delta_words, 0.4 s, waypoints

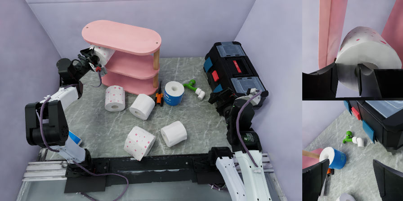R 321 632 407, 20 30 93, 79 51 -34, 87. L -268 555 641, 59 -11 80, 25 97 -5, 30. Camera 860, 0 85 53, 100 -1 0

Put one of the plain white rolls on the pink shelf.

R up 1 tipaway 0 L right 3 down 14 away 31 cw 1 close 30
